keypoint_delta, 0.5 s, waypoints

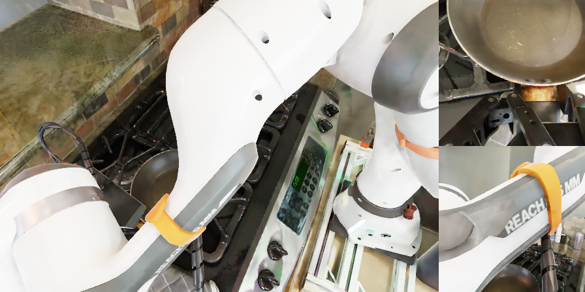R -150 556 225, 33 81 48, 81 2 -59, 41. Camera 685, 0 79 61, 100 0 0

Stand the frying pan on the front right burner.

R505490502532502474468499522
